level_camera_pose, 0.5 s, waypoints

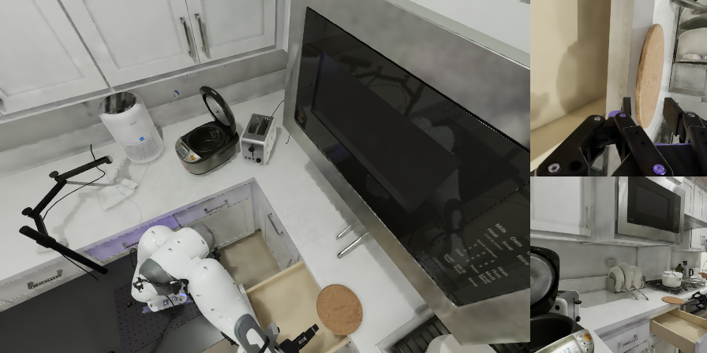R 176 1106 81, 74 41 53, 33 -91 23, 36. Camera 1136, 0 81 59, 100 1 0
R544777270574541553533409523036

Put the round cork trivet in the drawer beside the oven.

R554782277576537553531407521036
